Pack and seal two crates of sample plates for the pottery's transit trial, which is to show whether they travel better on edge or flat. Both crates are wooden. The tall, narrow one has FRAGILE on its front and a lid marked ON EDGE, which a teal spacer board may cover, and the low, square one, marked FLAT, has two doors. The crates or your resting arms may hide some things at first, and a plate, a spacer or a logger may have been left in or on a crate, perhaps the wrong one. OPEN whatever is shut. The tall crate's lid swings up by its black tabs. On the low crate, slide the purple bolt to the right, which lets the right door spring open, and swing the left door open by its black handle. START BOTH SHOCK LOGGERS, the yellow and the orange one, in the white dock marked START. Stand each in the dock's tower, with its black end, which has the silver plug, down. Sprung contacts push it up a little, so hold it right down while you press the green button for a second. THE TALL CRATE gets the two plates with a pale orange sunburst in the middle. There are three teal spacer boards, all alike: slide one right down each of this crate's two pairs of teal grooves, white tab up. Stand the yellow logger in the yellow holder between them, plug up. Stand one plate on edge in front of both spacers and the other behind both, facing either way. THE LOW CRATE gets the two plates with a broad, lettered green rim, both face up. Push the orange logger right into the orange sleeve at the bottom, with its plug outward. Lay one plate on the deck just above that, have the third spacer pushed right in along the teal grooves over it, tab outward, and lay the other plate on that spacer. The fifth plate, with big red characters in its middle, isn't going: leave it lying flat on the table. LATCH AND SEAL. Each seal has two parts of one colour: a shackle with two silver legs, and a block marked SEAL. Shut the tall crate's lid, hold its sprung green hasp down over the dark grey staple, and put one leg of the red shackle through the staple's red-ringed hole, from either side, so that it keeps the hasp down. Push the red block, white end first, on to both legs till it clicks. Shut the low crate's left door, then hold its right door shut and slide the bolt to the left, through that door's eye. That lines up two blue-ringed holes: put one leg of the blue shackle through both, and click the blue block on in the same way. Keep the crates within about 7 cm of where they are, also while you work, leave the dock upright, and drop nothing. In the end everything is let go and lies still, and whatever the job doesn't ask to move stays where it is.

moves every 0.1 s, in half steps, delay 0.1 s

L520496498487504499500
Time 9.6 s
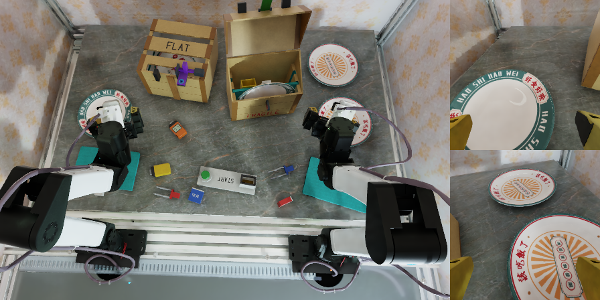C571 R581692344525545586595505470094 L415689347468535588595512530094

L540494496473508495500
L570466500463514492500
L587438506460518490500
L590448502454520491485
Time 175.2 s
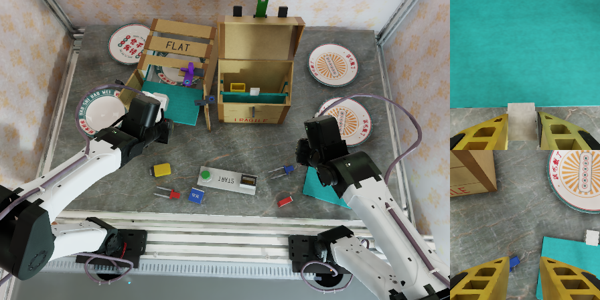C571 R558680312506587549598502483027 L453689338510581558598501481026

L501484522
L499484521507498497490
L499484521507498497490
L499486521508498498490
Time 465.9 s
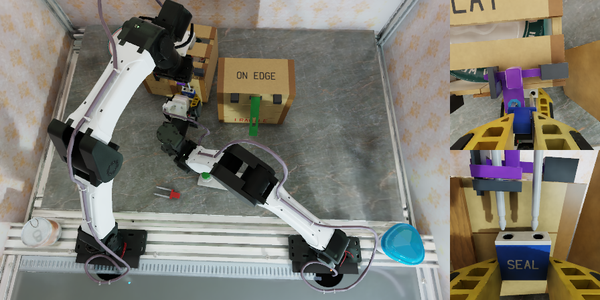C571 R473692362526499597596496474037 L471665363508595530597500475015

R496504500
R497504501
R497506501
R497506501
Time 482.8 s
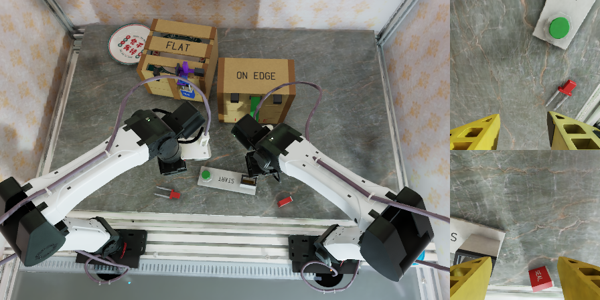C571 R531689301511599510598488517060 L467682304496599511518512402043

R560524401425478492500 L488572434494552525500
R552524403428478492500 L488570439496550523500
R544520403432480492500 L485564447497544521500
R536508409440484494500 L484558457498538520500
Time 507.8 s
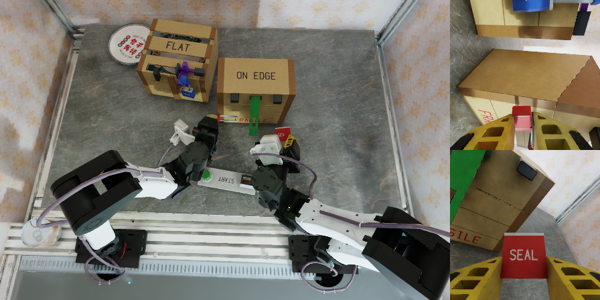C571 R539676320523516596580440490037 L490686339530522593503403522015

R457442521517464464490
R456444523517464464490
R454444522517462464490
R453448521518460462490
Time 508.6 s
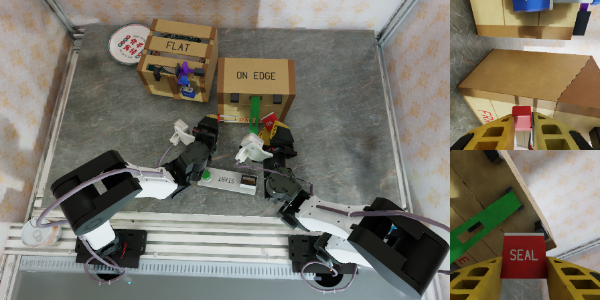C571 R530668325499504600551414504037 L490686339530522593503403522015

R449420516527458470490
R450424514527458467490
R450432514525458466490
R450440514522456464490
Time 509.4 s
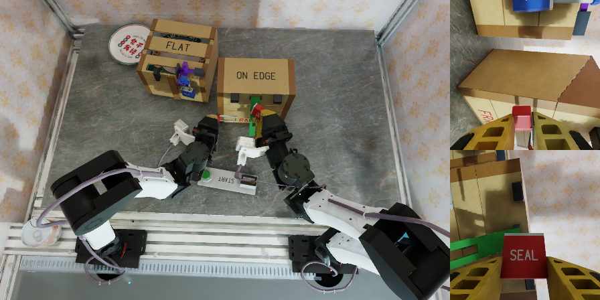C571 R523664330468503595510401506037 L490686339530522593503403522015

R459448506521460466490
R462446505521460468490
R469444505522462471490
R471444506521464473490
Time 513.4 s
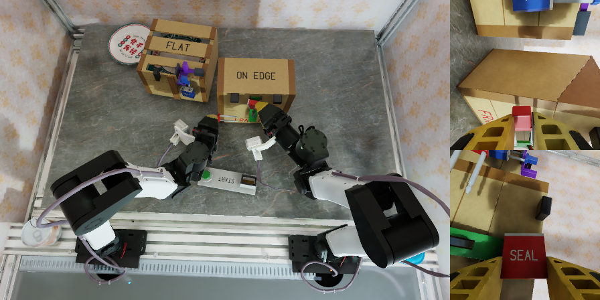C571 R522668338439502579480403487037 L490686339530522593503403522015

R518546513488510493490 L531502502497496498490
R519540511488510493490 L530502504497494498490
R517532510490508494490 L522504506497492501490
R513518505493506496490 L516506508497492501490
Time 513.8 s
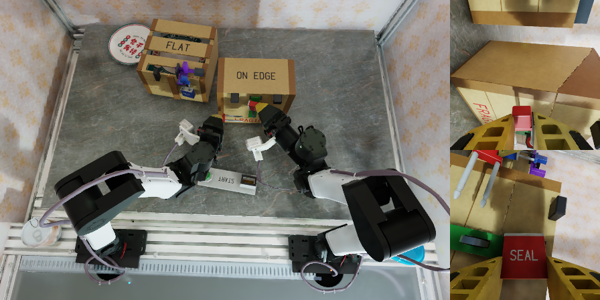C571 R523672339440506580478403491037 L494685339531522592502403523015

R506510501 L516506508497492501490
R506508501 L515506507499492502490
R504502500 L514502508502492501490
R505498499 L510498511504490500490
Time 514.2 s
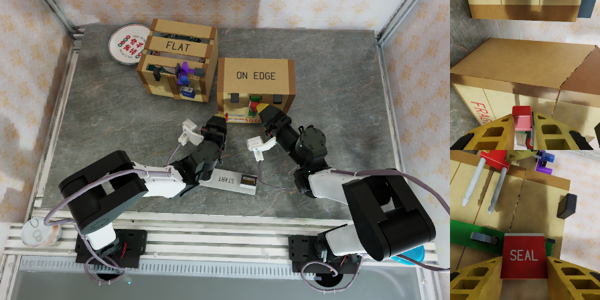C571 R524673339441509580477403493037 L496685339530522593501403523015

R505496499 L508496510504492500490
R504494498 L507494509503492499490
R504492498 L506492506503494499490
R504488498 L507492504503494499490
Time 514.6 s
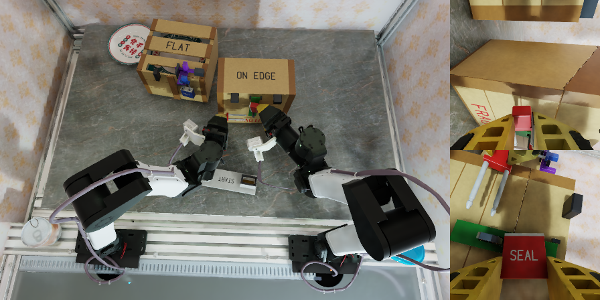C571 R524674339441510580476403495037 L497686340528522593502403523015

R502488497 L507494504
R502486497 L507494504
R502488497 L505496503
R502488497
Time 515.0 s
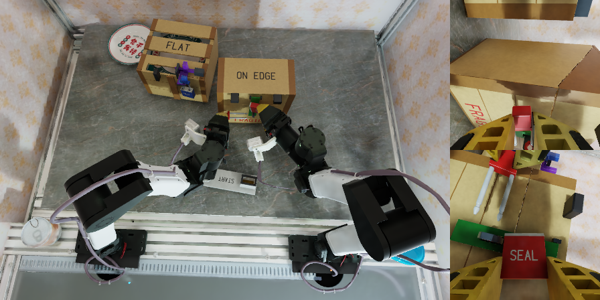C571 R524674339442511580476403496037 L498685340527521594500402521015

R501488498 L499506502
R501488498 L500506500
R499488497
R499488497
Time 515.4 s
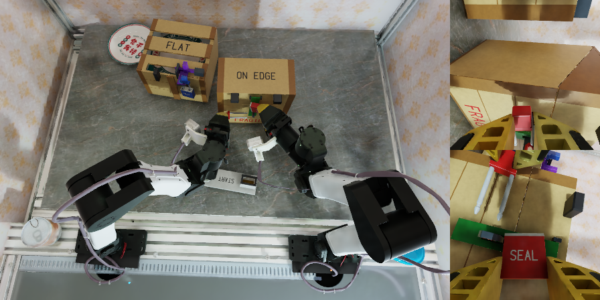C571 R525674339442511581476403496037 L497685340525521594501402521015

R499490497
R497490498
R497492498
R497492498
R497492498
R497492498
R497492498
R497492498
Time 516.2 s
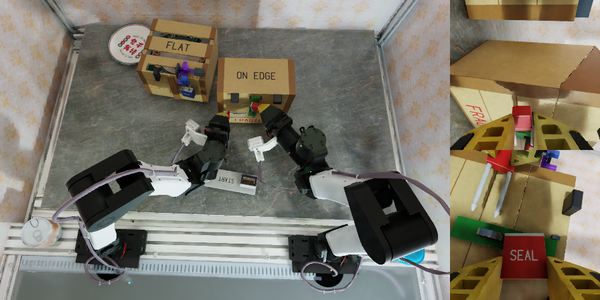C571 R525674339443511581476403496037 L498685340525521594501402522015

R496494500
R496494500
R496494500
R496496500
R496496500
R496496500 L506500501
R496496500 L512500500501502498490
R497496501 L516500500
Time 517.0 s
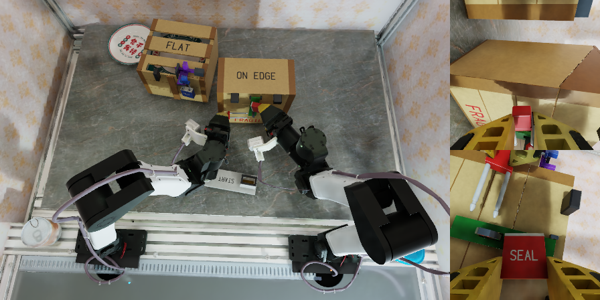C571 R525673339443510581476403495037 L498685340525521594501402521015

L513504498
L507504500
hold
hold
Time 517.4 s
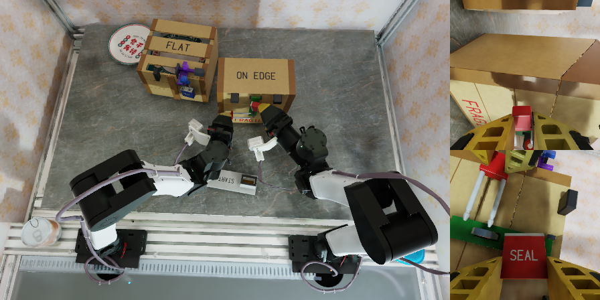C571 R525673339442509581476403494037 L500685340527521594501402521015

hold
L499504502
L499504502
hold
hold
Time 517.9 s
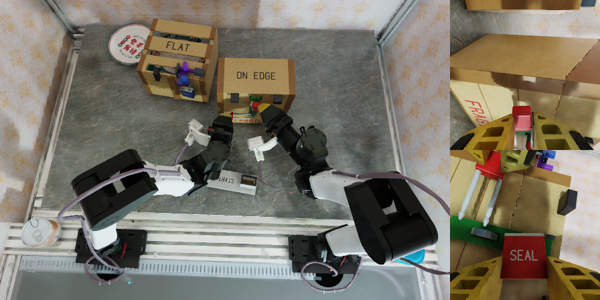C571 R525673339442509581476403494037 L500686340526521594501402522015

hold
hold
hold
hold
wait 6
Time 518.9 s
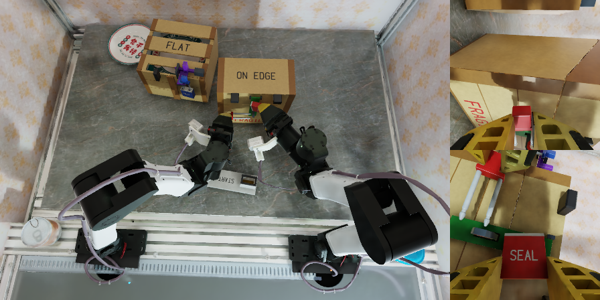C571 R525673339442509581476403494037 L500686340526521594501402521015

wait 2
L507500500499506502490
L515498498499510502490
L515500498499510502490
L519500495499512502490
L522500495501514503490
L523500493500514504490
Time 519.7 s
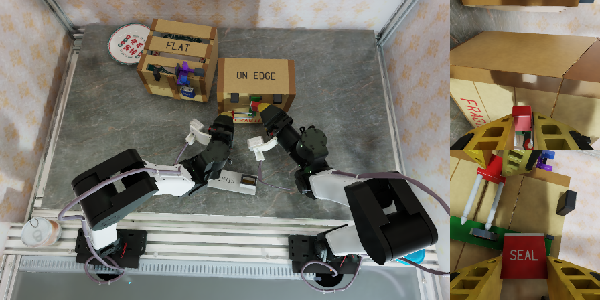C571 R525673339442509581476403494037 L501685340528520594500402521015

L526500495500516504490
L529498494500518504490
L529498494501518503490
L527498493501518503490
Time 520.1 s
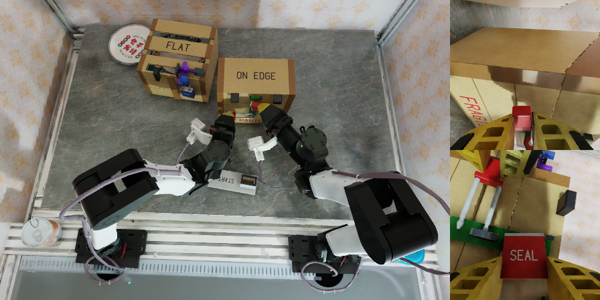C571 R525673339442509581476403494037 L502685341529520593501402521015

L526498492501516503490
L523496493501514503490
L523496493501514503490
L521496492499514502490
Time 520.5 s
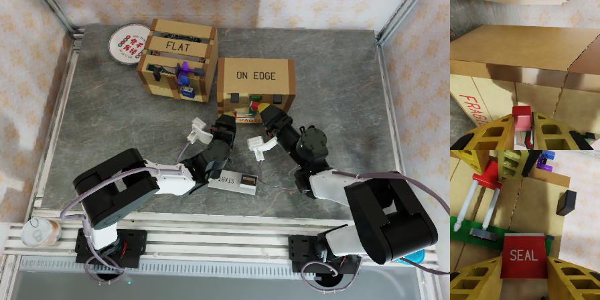C571 R525673339442509581476403494037 L503685341531521593502402521015

L520496493499514502490
L519498492500512500490
L517498491500510500490
L512498491500508500490
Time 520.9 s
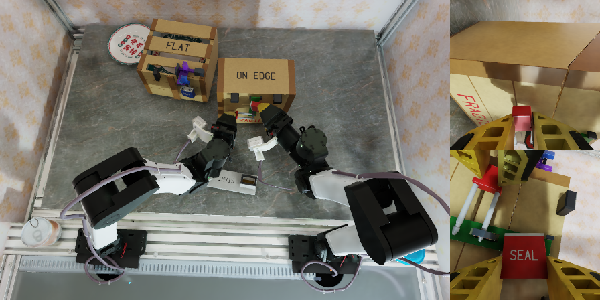C571 R525673339442509581476403494037 L504685341533521592503402521015

L512498491500506500490
L512498491
L513500494498500499490
L514504499498492496490
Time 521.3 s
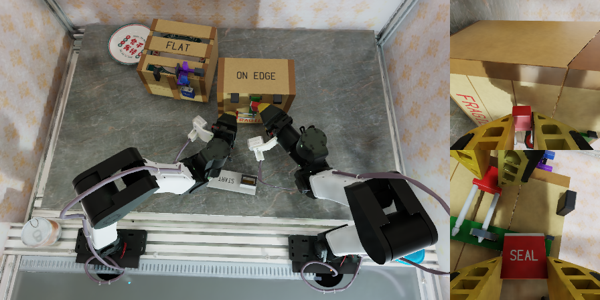C571 R525673339442509581476403494037 L504685341534521592504402521015

L512506503498486496490
L507508504498478496490
L491508507498478496490
L481506508498478496490
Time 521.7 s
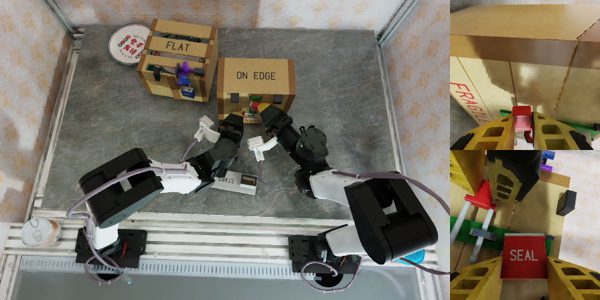C571 R525673339442509581476403494037 L509685341534521591503402521015

L473506510499480497490
L473506510498482499490
L473502502498482499490
L473498495498482499490
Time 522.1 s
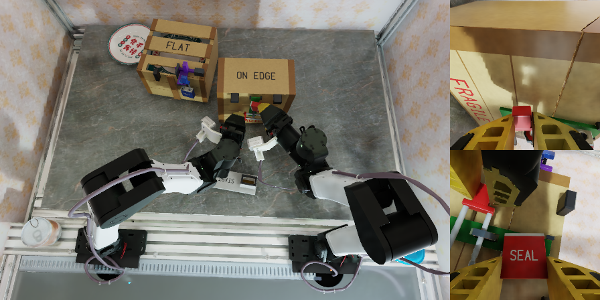C571 R525673339442509581476403494037 L510685340534522592502403522015

L472498497500482500490
L473498498500484500490
L473498498500484500490
L475498499502486501490
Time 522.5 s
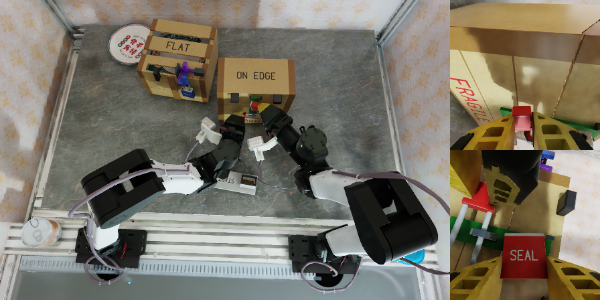C571 R525673339442509581476403494037 L509685340533522592501403523015

L475498499501486503490
L475498499501486503490
L475498499501486503490
L478498498499488502490
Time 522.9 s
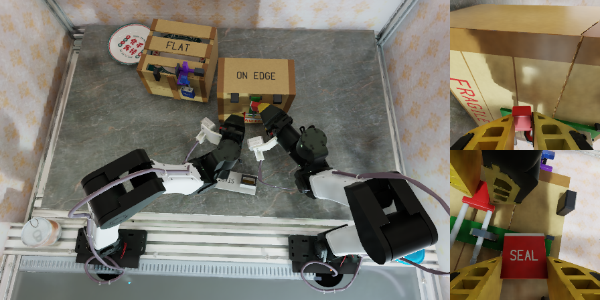C571 R525673339442509581476403494037 L509685340531522592501403522015

L479498499500490500490
L484498500499492502490
L486498501
L488498500
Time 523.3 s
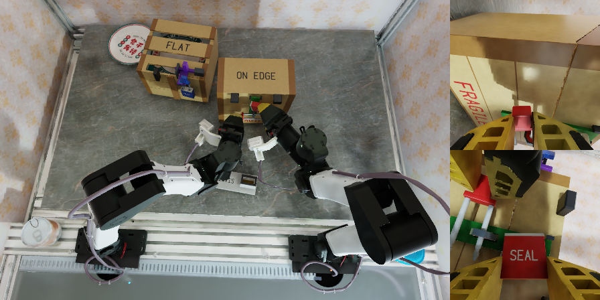C571 R525673339442509581476403494037 L508685340528522594500403522015

L492498502
L496500502
hold
hold
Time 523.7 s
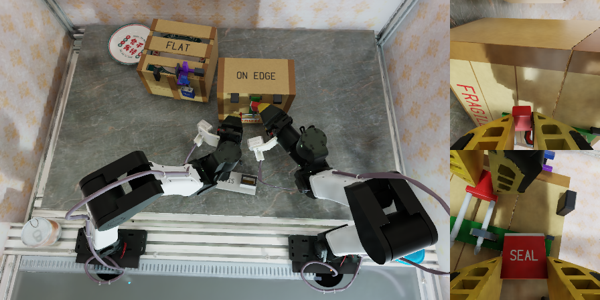C571 R525673339442509581476403494037 L506685340526522594501403523015

R511510481487494506490 L497508510
R523520462479488511490 L494516517499500502490
R535524453474482517490 L494514517
R539530447473478518490 L499514513
R533548464468470523490 L497514512
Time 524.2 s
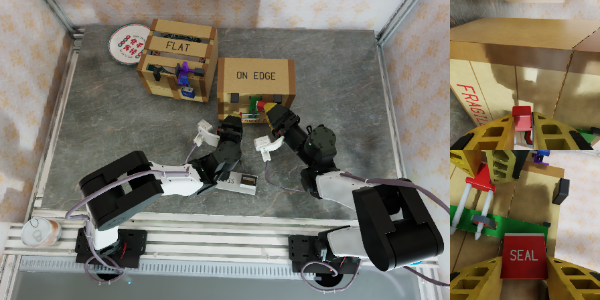C571 R531671337438509578482402497037 L507685340527522594501403523015

R527560479463464527490 L497514512
R532576494457468528490 L497514512
R521566496461466530490 L497514512
R499538483476468525490 L497512512
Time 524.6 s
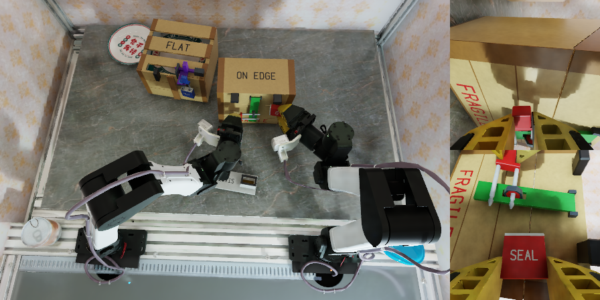C571 R539680340432514572491401512037 L507685340527522594501403523015

R497534482478472522490 L496512511
R502536485478480517490 L497512510
R504534486480484514490 L498512508
R499530483482490510490 L496510507
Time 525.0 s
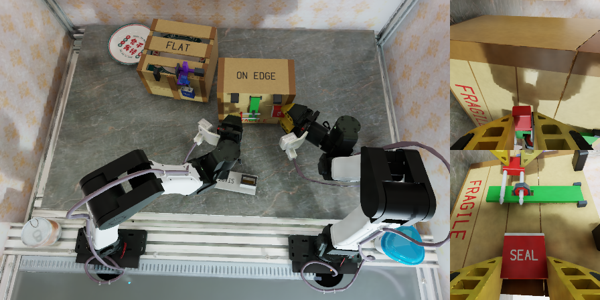C571 R541683341423512563498402517037 L507686340528522593500403523015

R499528483483494509490 L496510507
R496524484484496507490 L505508503
R498524485485498505490 L512506500
R497524486488498504490 L517504499501498503490
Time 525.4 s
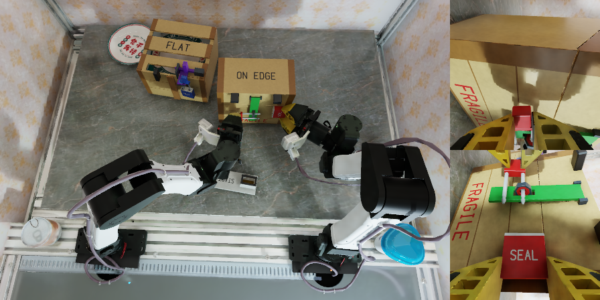C571 R542683341422512561500402519037 L507686340528522593500403523015

R495524485488498504490 L520504498
R497522486488498504490 L523504497
R497516486491498504490 L524504498
R497510486495498501490 L520504498
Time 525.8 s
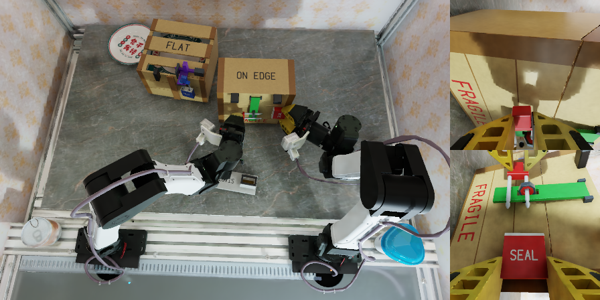C571 R542685340422513561501402522037 L509686340529521593499403522015

R497508486 L516500496
R496504488501498498490 L513496494
R495500492 L511498493
R496498495 L510498495
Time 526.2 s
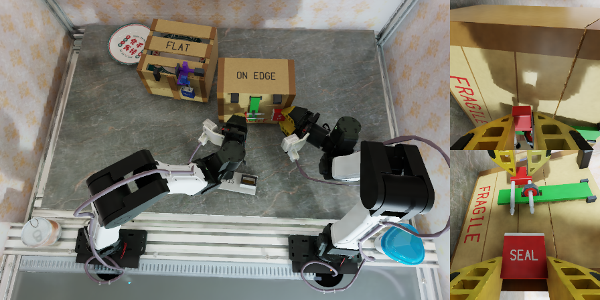C571 R542686339422514561502403524037 L510686340528521594499402522015

R497496498504498498490 L510498495
R497496498 L510498495
R497496498504498498490 L510498495
R497496498 L509498496
R497496498 L507498497
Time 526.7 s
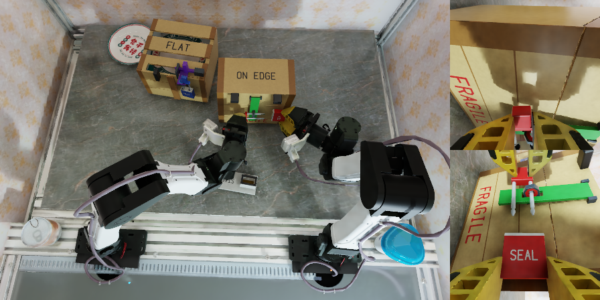C571 R542686339422514561502403524037 L510686340528521594500403522015

R497496498 L504498498
R497496498
R497496498
R497496498
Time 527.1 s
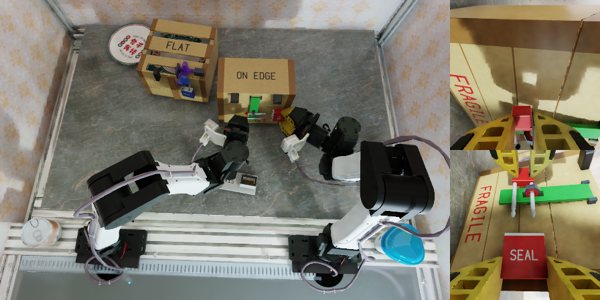C571 R542686339422514561501403523037 L511685340526522594501403523015

R498496499
hold
hold
hold
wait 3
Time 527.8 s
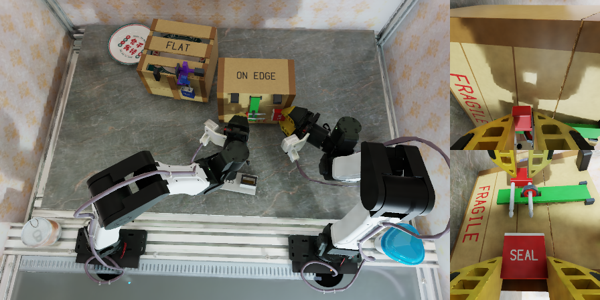C571 R542685339422514561500403522037 L511685340526522594501403523015

hold
hold
hold
hold
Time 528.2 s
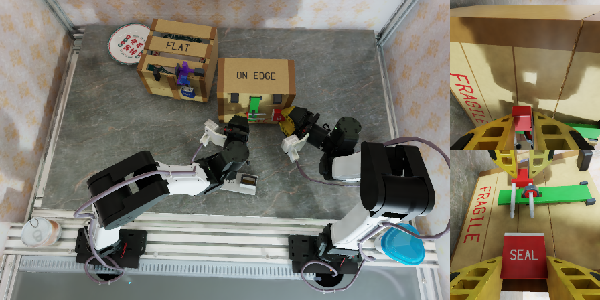C571 R542686339422514560501403523037 L511685340526522594501403523015

R492500498500496500490
R488500497
R483500497501494498490
R485500498501494498490
R483500497501494498490
R484498500501492498490
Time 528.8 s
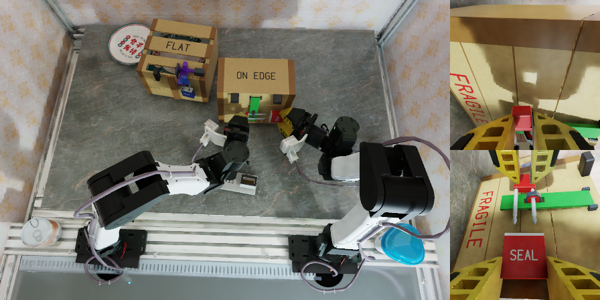C571 R540686338420515559500403524037 L511685340526522594501403523015

R484496500501494498490
R489494503
R492492505
R496492507
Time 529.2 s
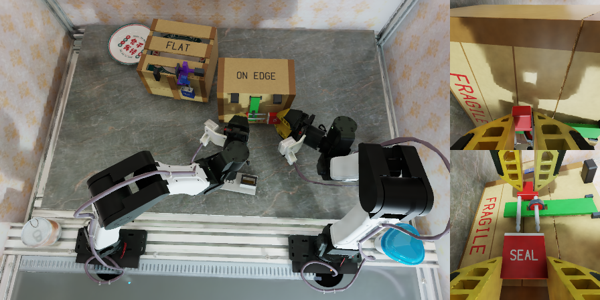C571 R538687337419515556499403525037 L511685340526522594501403523015

R496494507
R496494507
R498492508
R498492508
R499494509
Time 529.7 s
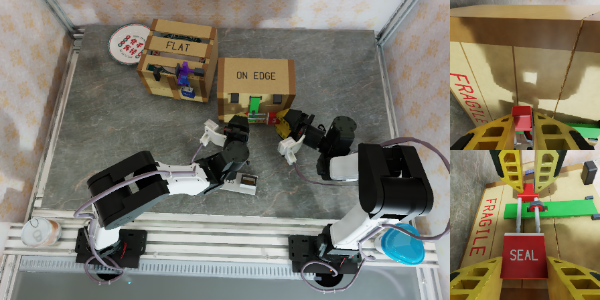C571 R538686337419516556499403525037 L511685340526522594501403523015

R499496506
hold
hold
hold
